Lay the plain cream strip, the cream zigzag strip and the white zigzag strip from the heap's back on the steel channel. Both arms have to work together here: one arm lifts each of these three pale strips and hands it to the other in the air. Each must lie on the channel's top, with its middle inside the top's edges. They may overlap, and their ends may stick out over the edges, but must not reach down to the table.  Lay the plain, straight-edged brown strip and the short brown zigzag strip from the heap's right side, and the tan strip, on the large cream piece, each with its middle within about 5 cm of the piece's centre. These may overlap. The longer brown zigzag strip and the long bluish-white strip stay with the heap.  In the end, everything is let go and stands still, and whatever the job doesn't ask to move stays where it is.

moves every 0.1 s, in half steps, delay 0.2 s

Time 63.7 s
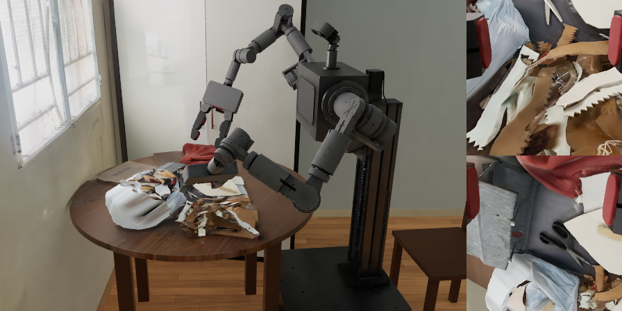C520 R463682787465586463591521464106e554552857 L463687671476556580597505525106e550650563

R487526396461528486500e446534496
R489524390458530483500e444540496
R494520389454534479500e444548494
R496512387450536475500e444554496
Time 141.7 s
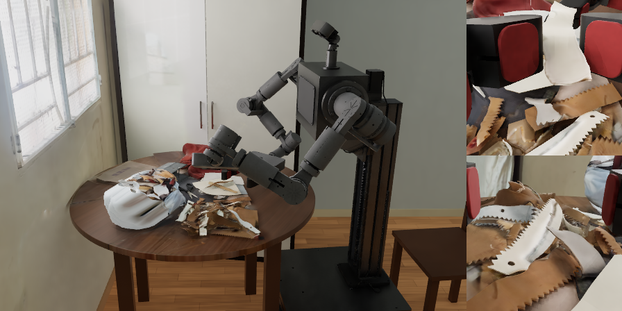C520 R501696707445500416417497555106e524647831 L485675691504542590599507492003e543652579

R510506497499510490500
R511506495499510490500
R509506495497508492500
R508504497497506492500
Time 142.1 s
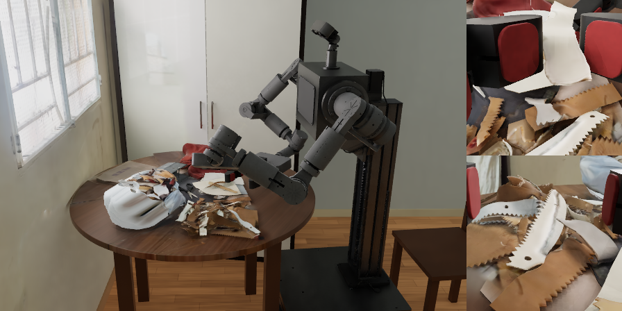C520 R503697706439504421421505561106e527653829 L485675691504542590599507492003e543652579

R508504497499506492500
R506504497501506494500
R504504498501506494500
R504502498499504494500
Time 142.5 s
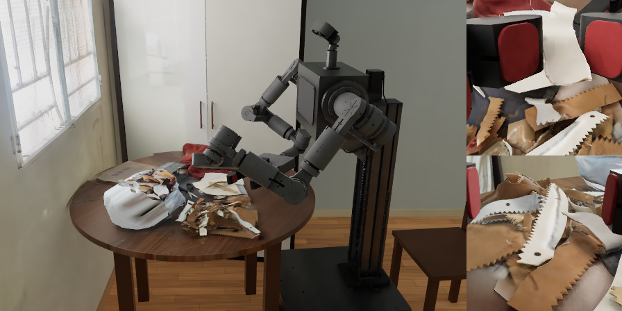C520 R505698705435507424425511565106e530656827 L485675691504542590599507492003e543652579

R506504499498504496500
R504504498498504496500
R504502496498504496500
R504502498500504496500
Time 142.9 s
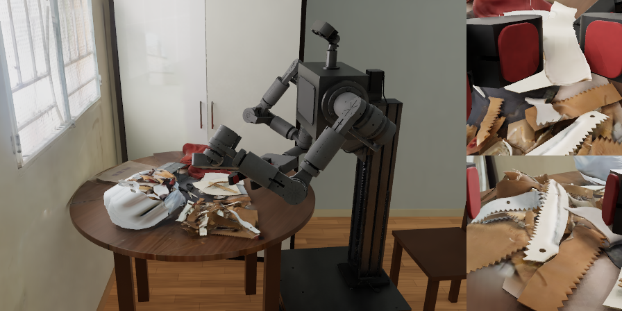C520 R506699705433509426427514567106e533659826 L485675691504542590599507492003e543652579

R504502498500504496500
R504504498498504496500
R504504498
R504502496500504496500
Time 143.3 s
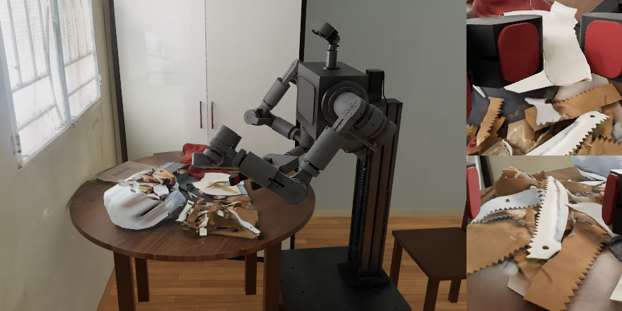C520 R507699704431510428430517569106e534661824 L485675691504542590599507492003e543652579

R504502498501504494500
R504502498498504496500
R504502498498504496500
R504502498
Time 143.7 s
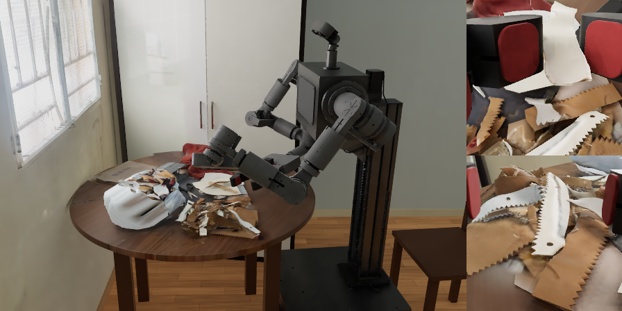C520 R508699704429512430433520571106e536662823 L485675691504542590599507492003e543652579

Re495500489
Re495500489
hold
hold
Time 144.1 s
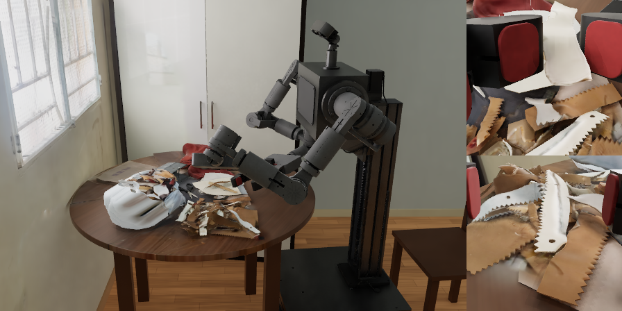C520 R508700704429513431434521572106e537663821 L485675691504542590599507492003e543652579

hold
L491508507498496498500e498500502
L467524523493488493500e491496509
L437544540487480491500e482490520
L412556555483472492500e475484528
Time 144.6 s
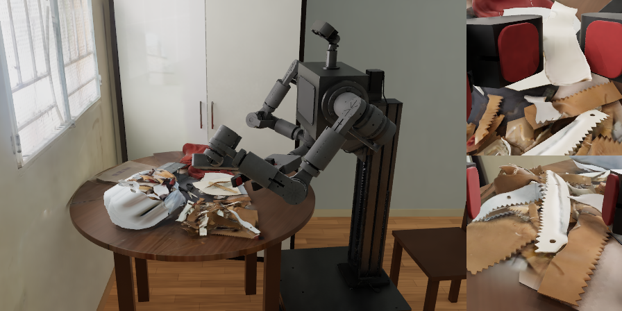C520 R508700704429513431434521572106e537663821 L483678693502545589600504496003e542652581

L393554563481466494500e472480533
L384542570484466500500e470476541
L385522578489468509500e472476541
L399498584495472514500e473478541
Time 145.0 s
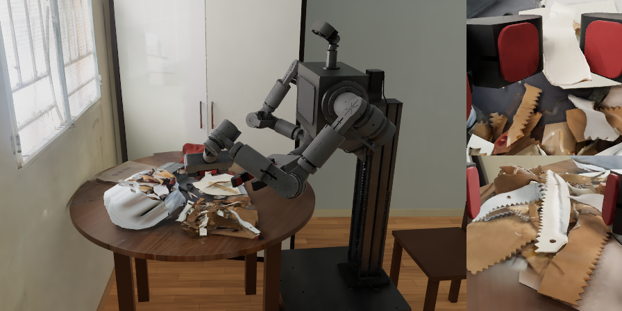C520 R508700704429513431434521572106e537663821 L464688705487555583599500516003e538649586

L419476586500478518500e478478540
L441462582502484518500e482480534
L463460566504492515500e487484527
L481472542505496511500e492490515
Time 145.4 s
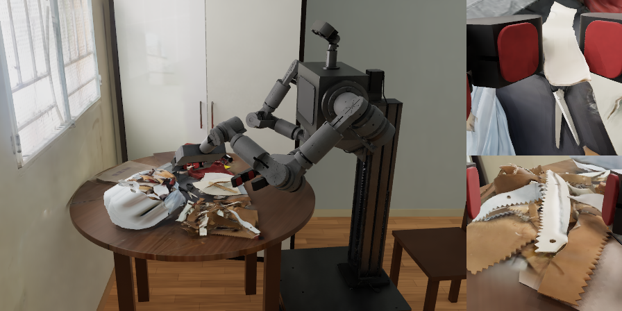C520 R508700704429513431434521572106e537663821 L445687723466555576593510534003e533645594

L494490515e497496506
hold
hold
hold
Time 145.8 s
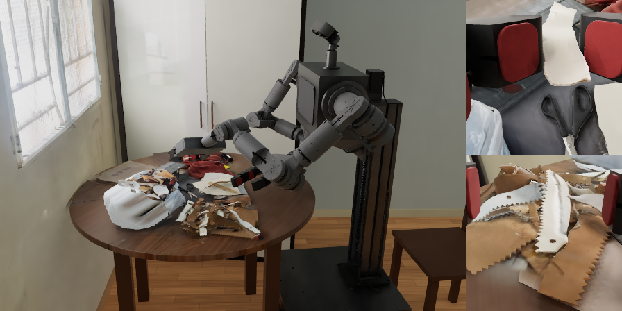C520 R508700704429513431434521572106e537663821 L441681731460550577592515537003e531643597

hold
L492502499500498498500e497496506
L474510499500492498500e499498514
L452518499500482498500e501504524
L438522501504476496500e504508535
L431524505506474499500e508512541
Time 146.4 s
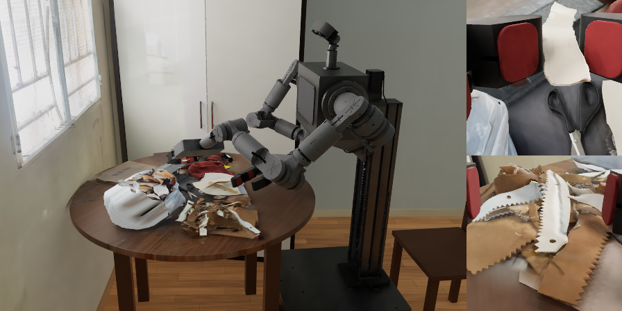C520 R508700704429513431434521572106e537663821 L437683730457551575590514542003e532643599

L433522509506472501500e509512547
L442514520508474501500e511510551
L455506529510478503500e511508551
L470498537510484505500e513506548
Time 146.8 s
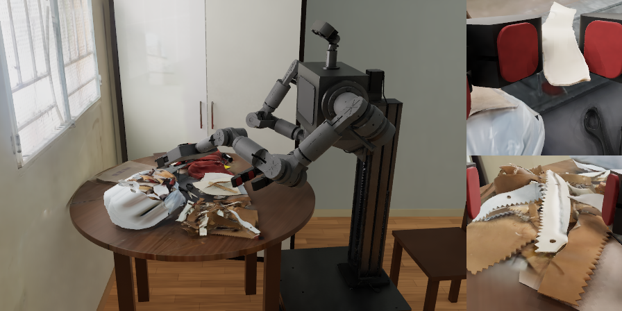C520 R508700704429513431434521572106e537663821 L423688731444549567579510560003e533645608

L484494541510490505500e511504543
L494494540508494503500e510502537
L500496534506496503500e509502529
L501496524e506500517
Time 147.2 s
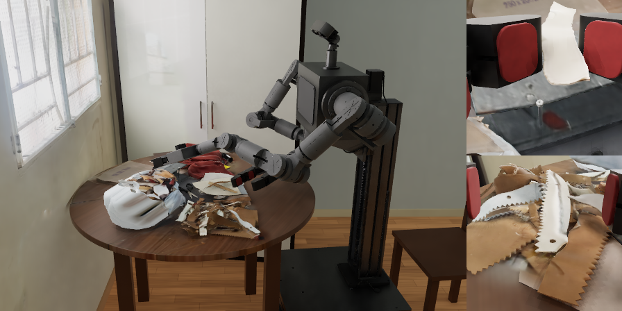C520 R508700704429513431434521572106e537663821 L417688738435542563572507569003e535646617

L501498510e501500506
hold
hold
hold
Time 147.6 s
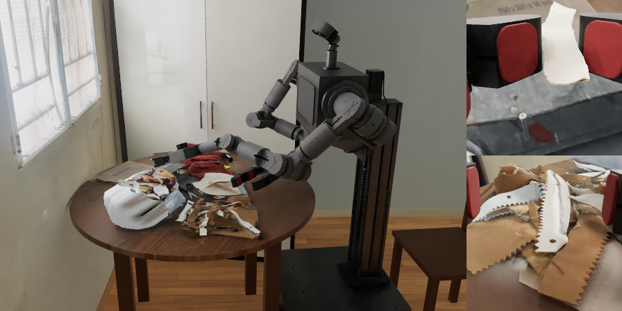C520 R508700704429513431434521572106e537663821 L417688742434541563571506570003e537646621

hold
L500512500
L500524500
L500526500
L500526502
L500526502
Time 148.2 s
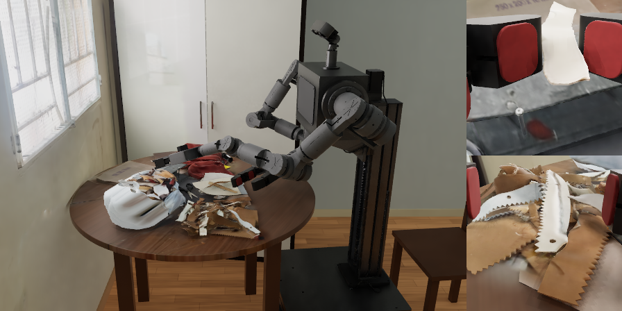C520 R508700704429513431434521572106e537663821 L417691743434541563571507570003e537647622

L500524502
L500520500
L500516500
L500512502
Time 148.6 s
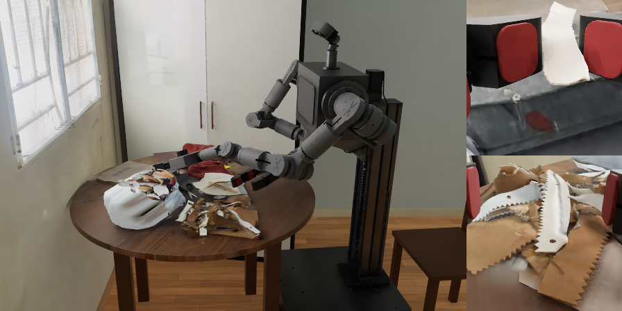C520 R508700704429513431434521572106e537663821 L417696743434541563571507570003e539648623

L500510500
L500504500502500500540
L500502500502500500540
L500502500500500498524
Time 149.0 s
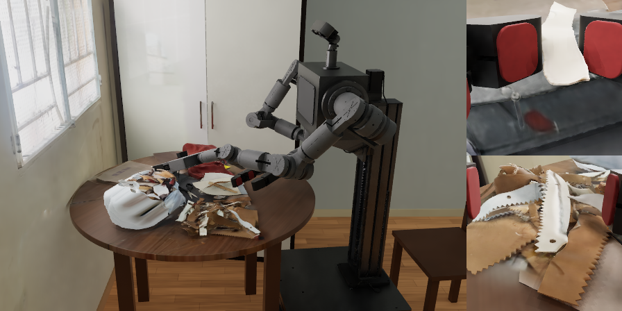C520 R508700704429513431434521572106e537663821 L417697744434539564572506569039e539648624

L500500500500500500526
hold
L502500500500500500509
L500500498500500500513
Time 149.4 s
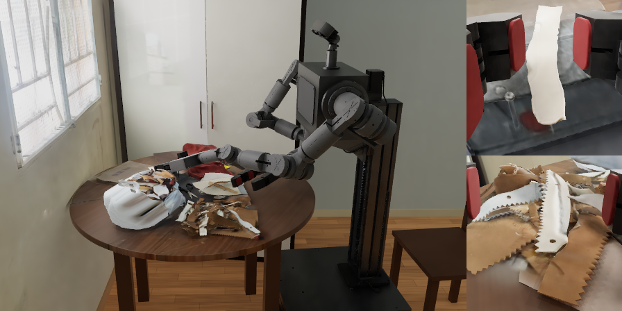C520 R508700704429513431434521572106e537663821 L417698744434539565572506569047e539648624

L500502498500500500505
hold
hold
L500500500500500500506
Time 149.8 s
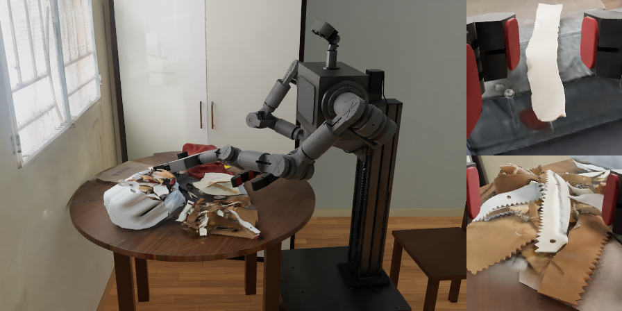C520 R508700704429513431434521572106e537663821 L417698744434539564572506570058e539649624

L500500500500500500509
L500500500500500500508
hold
hold
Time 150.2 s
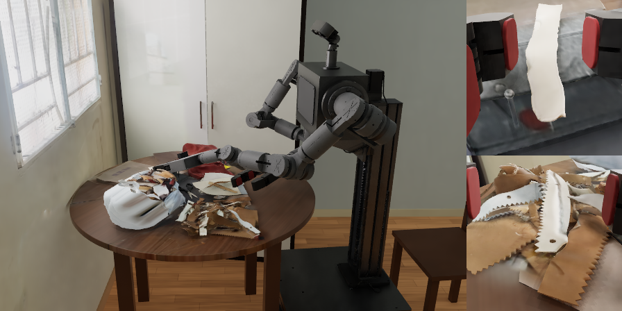C520 R508700704429513431434521572106e537663821 L417698744434539564572506570064e539649624

hold
L500500500500500500508
L500500500500500500510
L500500500500500500508
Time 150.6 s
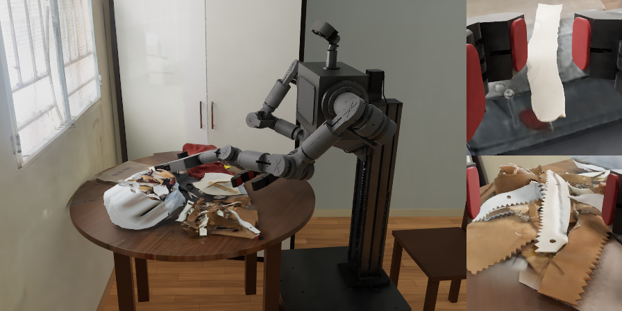C520 R508700704429513431434521572106e537663821 L417698744434539564572506570052e539649624

hold
hold
hold
L500500500500500500507
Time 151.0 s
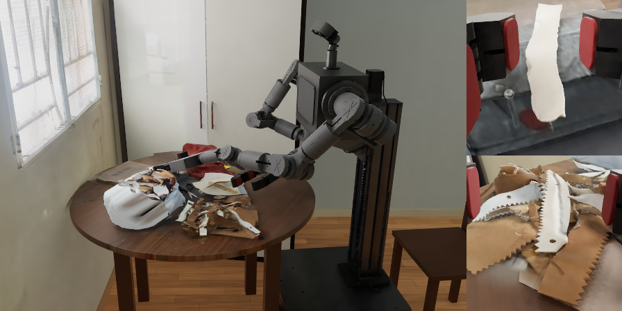C520 R508700704429513431434521572106e537663821 L417698744434539564572506570056e539649624

L500500500500500500511
L500500500500500500508
hold
hold
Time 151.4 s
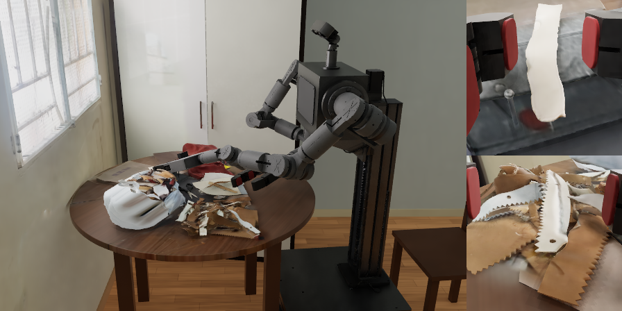C520 R508700704429513431434521572106e537663821 L417698744434539564572506570064e539649624

hold
L500500500500500500508
L500500500500500500510
L500500500500500500507
